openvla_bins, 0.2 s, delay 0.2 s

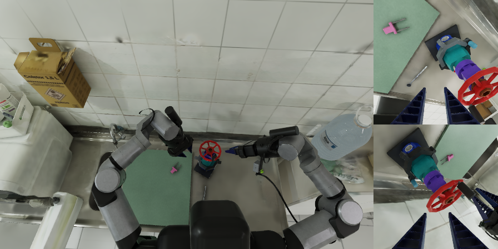R 199 122 948, -64 23 73, -70 21 -68, 35. L 4 140 976, 32 48 82, 80 -60 4, 30. Camera 1170, -1 -48 -88

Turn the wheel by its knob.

124 127 121 135 127 117 86 123 133 131 136 131 137 74
